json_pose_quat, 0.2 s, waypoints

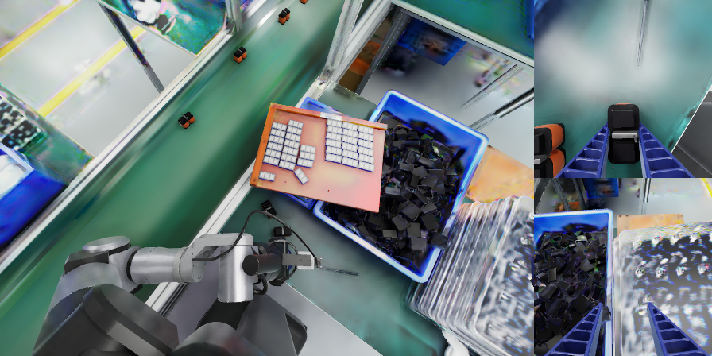R 447 -292 321, 78 0 -62, -2 -100 -3, 47. L 209 65 25, 28 -42 -86, -83 -56 0, 30. Camera 188 134 756, 25 17 -95, 57 -82 0
{"right": {"position": [0.447, -0.292, 0.321], "rotation": [0.007, -0.901, 0.015, -0.433], "gripper": 0.047}, "left": {"position": [0.209, 0.065, 0.025], "rotation": [0.121, 0.851, -0.456, 0.231], "gripper": 0.030}}

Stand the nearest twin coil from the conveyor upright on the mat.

{"right": {"position": [0.451, -0.252, 0.311], "rotation": [-0.051, -0.904, 0.113, -0.408], "gripper": 0.043}, "left": {"position": [0.208, 0.066, 0.023], "rotation": [0.120, 0.853, -0.452, 0.231], "gripper": 0.050}}
